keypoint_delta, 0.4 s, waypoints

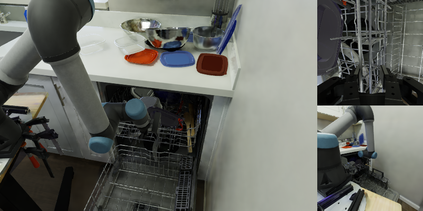R -65 756 705, 8 89 44, -19 45 -87, 30. Camera 521, 0 65 76, 100 1 0

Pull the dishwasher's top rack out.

R493498463501502495503498503
